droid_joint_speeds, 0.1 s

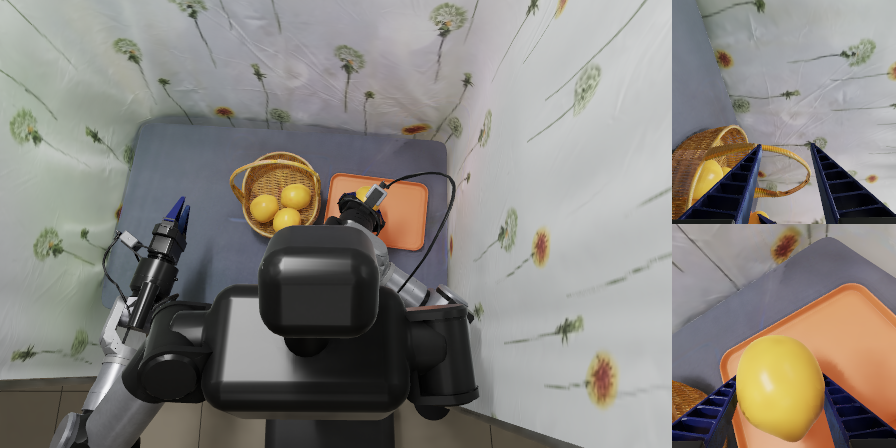R joints -22 -18 46 -115 24 93 -1, 404 -129 105, 71 -25 -66, -53 -81 -25, 72. L joints 42 43 7 -128 16 -12 -20, 339 327 254, 98 -17 -10, 9 -8 99, 50. Camera -37 -48 1289, 30 0 -95, 0 -100 0

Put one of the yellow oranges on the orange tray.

[-0.06, -0.01, -0.37, 0.27, -0.17, 0.01, 0.09, 0.70, 0.00, 0.00, 0.00, 0.00, 0.00, 0.00, 0.00, 0.52]
